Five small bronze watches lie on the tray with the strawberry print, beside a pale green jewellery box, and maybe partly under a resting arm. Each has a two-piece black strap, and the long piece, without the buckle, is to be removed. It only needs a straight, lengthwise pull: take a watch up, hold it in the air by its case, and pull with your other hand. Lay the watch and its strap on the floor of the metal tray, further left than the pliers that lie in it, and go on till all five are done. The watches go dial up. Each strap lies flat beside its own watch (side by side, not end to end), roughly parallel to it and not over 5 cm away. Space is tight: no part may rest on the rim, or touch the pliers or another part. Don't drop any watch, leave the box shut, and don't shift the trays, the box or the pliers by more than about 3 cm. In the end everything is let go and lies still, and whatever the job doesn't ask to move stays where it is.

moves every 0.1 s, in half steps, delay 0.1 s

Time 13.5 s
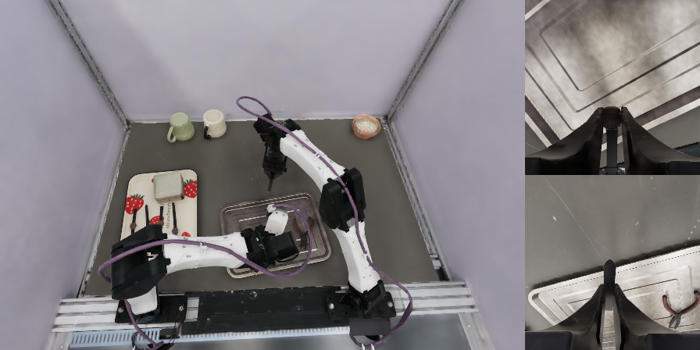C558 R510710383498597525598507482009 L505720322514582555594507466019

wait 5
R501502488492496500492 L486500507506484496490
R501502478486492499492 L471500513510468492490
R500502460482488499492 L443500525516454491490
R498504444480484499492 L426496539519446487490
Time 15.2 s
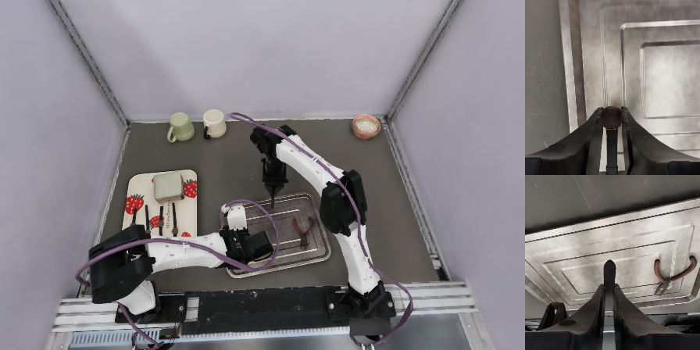C558 R511710365499600503600501496009 L482724329490572569598497518019

R499498486492494502492 L497512512506494502490
R496500492494496502492 L496512510506496504490
R496500494 L496512508504496506490
R494500494 L496512506504496506490
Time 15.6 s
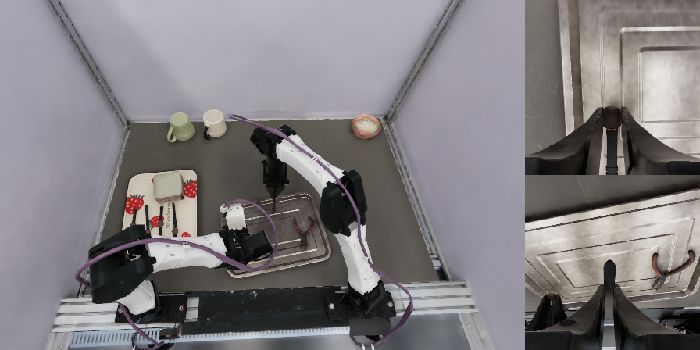C558 R511709364499600501600501497009 L483724330491571569598495519019

R496502496 L496512504504498506490
R498504496 L498504504
R498506496
R498508498
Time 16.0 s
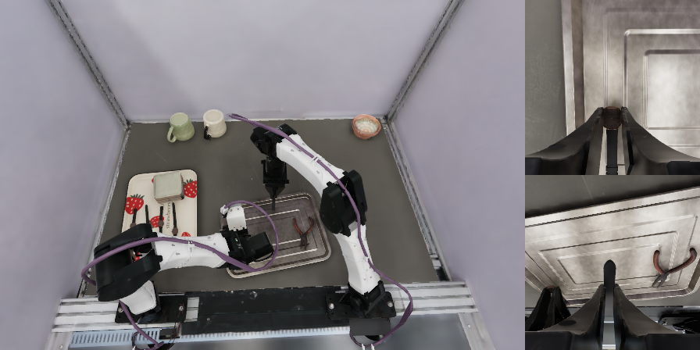C558 R511709364498600500600502498009 L482726331488570570598497520019

R500508500
R500508500
R500506502
R500504502
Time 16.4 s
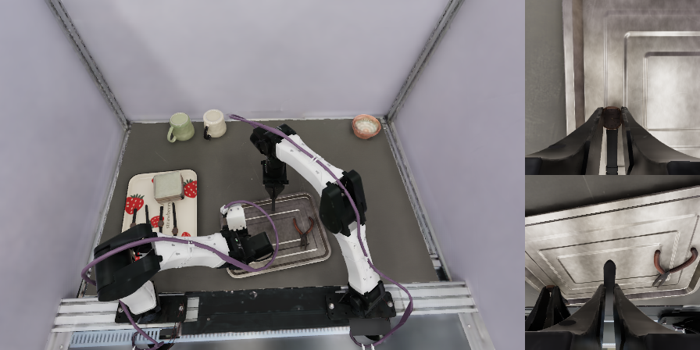C558 R511709363498600500600502499009 L482726331488570571598497520019

hold
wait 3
L498508498498498502490
L496516496498498506490
L494520494498498508504
